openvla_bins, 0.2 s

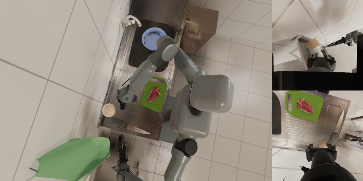R -111 96 1264, -17 22 96, -3 97 -23, 81. L -117 353 1263, -11 -94 33, 51 -34 -79, 35. Camera 1578, 0 -20 -98

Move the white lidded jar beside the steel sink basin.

92 141 126 122 129 163 235 128 128 128 128 128 128 102
